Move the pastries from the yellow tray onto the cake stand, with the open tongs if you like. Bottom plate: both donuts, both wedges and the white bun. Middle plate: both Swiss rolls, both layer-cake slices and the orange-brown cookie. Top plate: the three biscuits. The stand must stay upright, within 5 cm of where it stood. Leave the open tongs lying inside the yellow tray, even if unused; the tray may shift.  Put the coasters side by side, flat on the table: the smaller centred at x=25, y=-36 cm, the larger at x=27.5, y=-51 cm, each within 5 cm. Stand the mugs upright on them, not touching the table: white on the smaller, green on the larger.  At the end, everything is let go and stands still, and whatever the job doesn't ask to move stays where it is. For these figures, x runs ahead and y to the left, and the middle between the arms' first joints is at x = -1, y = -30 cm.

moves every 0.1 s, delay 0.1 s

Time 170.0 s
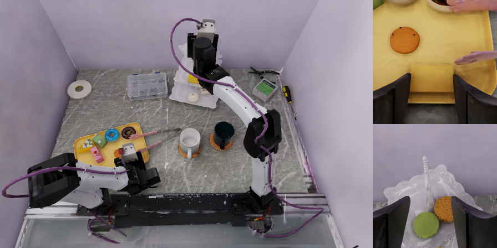C559 R517653439504504600600499496056 L441734343466544583593504536055

R498512519496498497486
R498509516497499497486
R498511510497499497486
R498513505496500497486
R499514501496500497488
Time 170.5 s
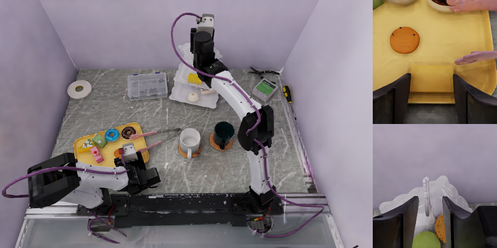C559 R517653447504503600600498496032 L441734343466544583593504536055

R499512500496500498494
R499511500496500498500
R499511500496500498500
R499510500497500498500
R499508500
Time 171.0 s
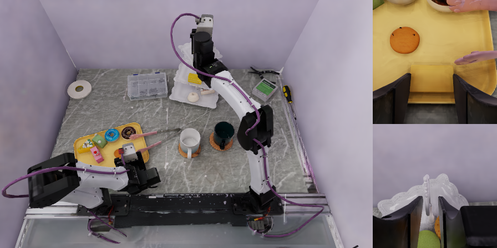C559 R516655447504505600600497497024 L441734343466544583593504536055

R499505500
R499503499
R499503499
R499502500
R499502500
R499502500
R499502500
R499502500
R499502500
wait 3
R500501500500500500490
R500501500500500500490
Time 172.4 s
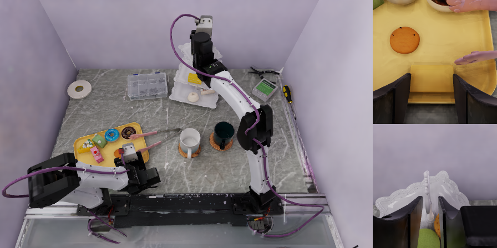C559 R516656447504506600600496497022 L441734343466544583593504536055

R500500500500500501485
R500499500500500501488
R500499500500500501490
R500498500500500501494
R500499500500500501495
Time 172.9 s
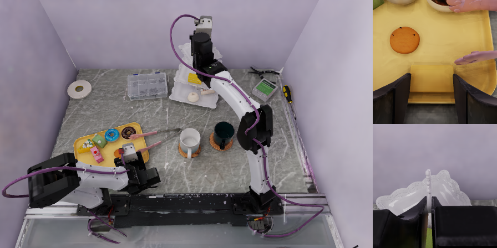C559 R516657447503506600600495498006 L441734343466544583593504536055

R500499500500500501495
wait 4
R500496499
R500494499
R500491498
R500488498
R500486497
R500484495
R500483494
R501482494
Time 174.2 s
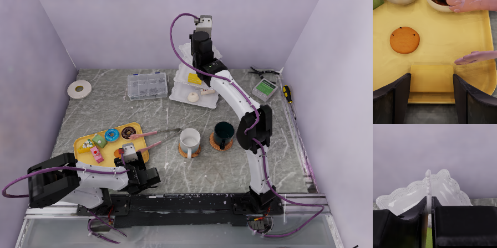C559 R516657447503508600600495497006 L441734343466544583593504536055

R502482495
R502482495
R503482495
R503482495503501500494
R502482495503501500494
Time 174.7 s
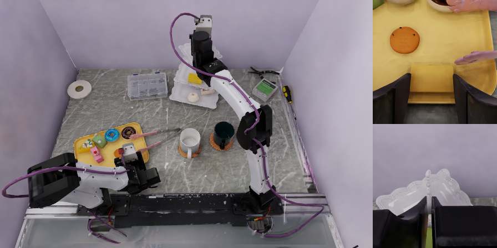C559 R516657447503509600600495497006 L441734343466544583593504536055

R503482495503501500494
R503483496503501501494
R502483496503501501494
R502483496503501501494
R502484497503501501494
R502484498504501501494
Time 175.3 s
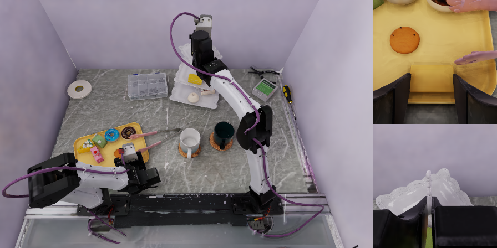C559 R516657446503510599600494497006 L441734343466544583593504536055

R502485499504501501494
R502485499504501502494
R502485499504500502494
R502486500504500502494
R501486500504500502494
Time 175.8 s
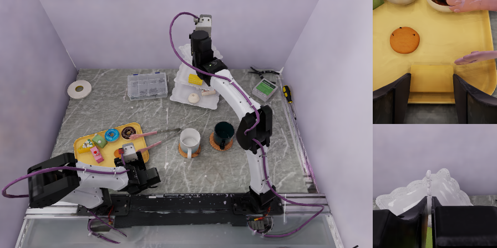C559 R516656446504511599600494496006 L441734343466544583593504536055

R501486500504500502494
R501487500504500502494
R501487500504500502494
R500488500504500502494
R500488500504500502494
R500489499504500502494
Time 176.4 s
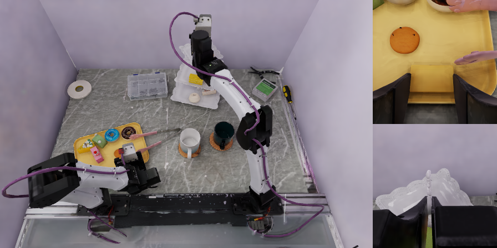C559 R516656446504510599600493496006 L441734343466544583593504536055

R501490499503500502494
R500493499
R501496498
R500498498
R501499499
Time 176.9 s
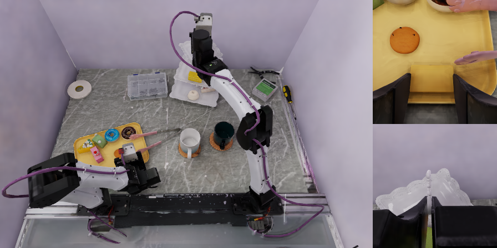C559 R516654446504507600600495496006 L441734343466544583593504536055

hold
R500502500
R499504500
R499504500
R499504500
R499503499
R499502497
R499501493
R498501490
R497502486499501500494
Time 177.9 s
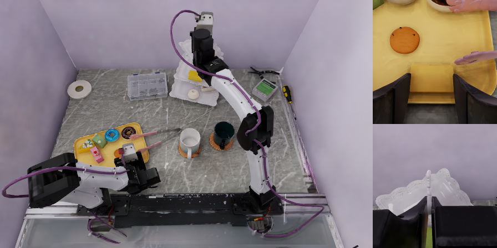C559 R517652445504506600600495496006 L441734343466544583593504536055

R496504485
R495508485498502500494
R495510486
R496512488
R497513488498502500494
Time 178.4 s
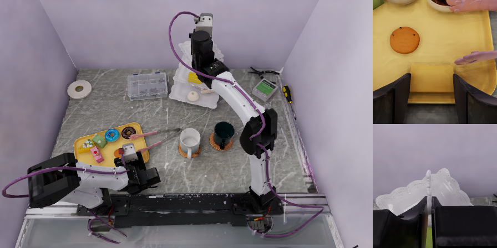C559 R516650439505506600600495495006 L441734343466544583593504536055

R497513490
R497512492
R497513494
R497514496
R498517498
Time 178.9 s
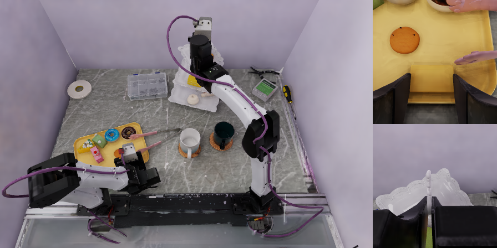C559 R516651436507506600600495494006 L441734343466544583593504536055

R497518499
R497519500
R497519500
R497518499
R497516499
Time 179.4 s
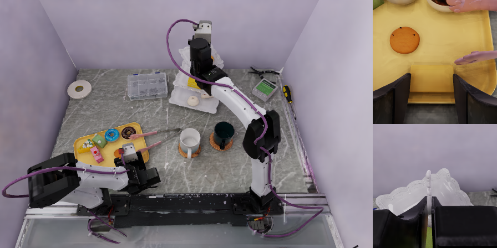C559 R516654436507506600600494493006 L441734343466544583593504536055

R497513499
R497511499
R497510499
R497510499
R497511499
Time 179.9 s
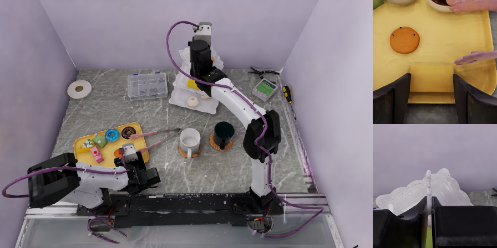C559 R516654436507506600600495493006 L441734343466544583593504536055

R497512499
R497511499
R497509500
R499505500
R499504501
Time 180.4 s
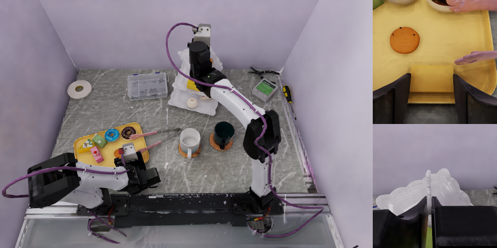C559 R515656435507506600600495493006 L441734343466544583593504536056

R500504501
R499504501
R499504501
R499504501
R499504501
R499504501
R499504501
R499504501
R500504501
R499504501
R499503501
R500503501
R500503501
R500503500
R500503500
R498503498
R497502496
R497504495
R496505494
R497507494
R498509495
R499510495
R499511496
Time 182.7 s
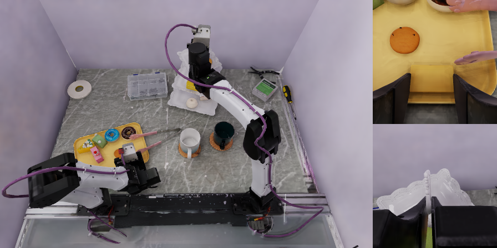C559 R515656435507505600600497493006 L441734343466544583593504536056

R499511496498500498494
R499511496497500498494
R499511496497500497494
R499511496497500497494
R499511496497500497494
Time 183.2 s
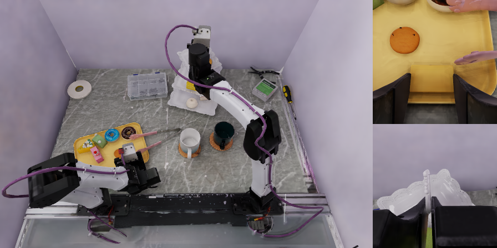C559 R515656434508504600600498493006 L441734343466544583593504536056

R499511496496500497494
R500511497496500497494
R500510498496500497494
R500510499496500497494
R500510499496500497494
R500510499496500497494
R500510499497500497494
R500510500497500497494
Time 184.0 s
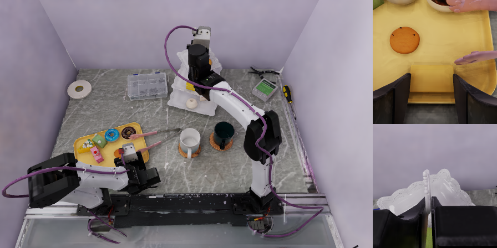C559 R514656434508504600600498492006 L441734343466544583593504536056

R500509500497500497494
R501509500497500497494
R501509500497500497494
R500509500497500497494
R500508501497500498494
R500508501497500498494
R500508501498500498494
R500508501498500498494
R500507501
R500507501
R500506501
R501505503
R502504506
R504504508
R505503511
R504505512
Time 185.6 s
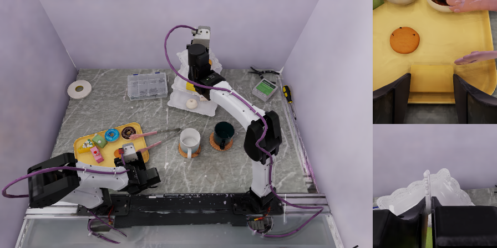C559 R514656433508505600600497493006 L441734343466544583593504536056

R503504512
R503504512
R503504512
R503504512
R502504512
